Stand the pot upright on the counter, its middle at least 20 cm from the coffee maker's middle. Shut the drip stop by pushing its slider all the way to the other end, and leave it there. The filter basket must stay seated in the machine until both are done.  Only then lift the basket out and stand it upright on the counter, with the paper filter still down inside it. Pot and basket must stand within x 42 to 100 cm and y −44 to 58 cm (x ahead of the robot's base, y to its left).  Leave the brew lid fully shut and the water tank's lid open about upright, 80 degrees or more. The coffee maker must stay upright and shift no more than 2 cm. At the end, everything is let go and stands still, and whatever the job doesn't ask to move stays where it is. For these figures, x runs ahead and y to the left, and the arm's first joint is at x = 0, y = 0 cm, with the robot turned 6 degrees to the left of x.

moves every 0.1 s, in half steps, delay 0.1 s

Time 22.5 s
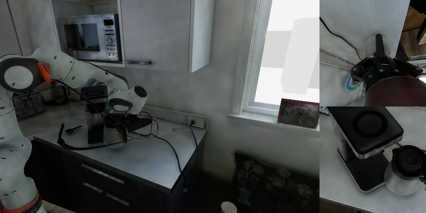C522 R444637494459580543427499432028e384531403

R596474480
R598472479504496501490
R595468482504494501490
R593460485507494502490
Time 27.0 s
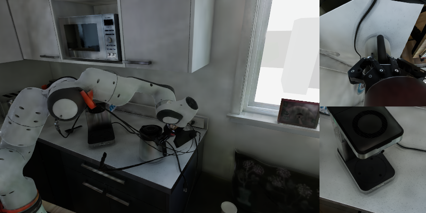C522 R498646474461582541428501430047e419553403

R491490496
R491492496
R491494496
R493494496
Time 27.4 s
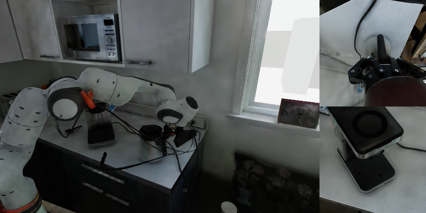C522 R498645474460582541429500430047e419553403

R495496497
R497498497
hold
R498502499
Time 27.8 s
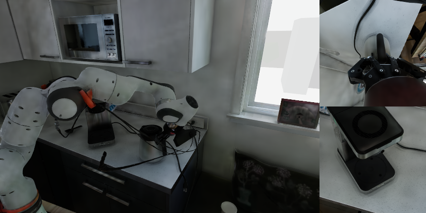C522 R497645473460582541429500430047e419552403

R498502499
R496502499
hold
hold
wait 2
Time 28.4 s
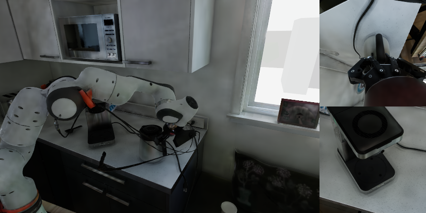C522 R497645473459582541428499430047e418552403

hold
R512468492
R524438481
R522398482
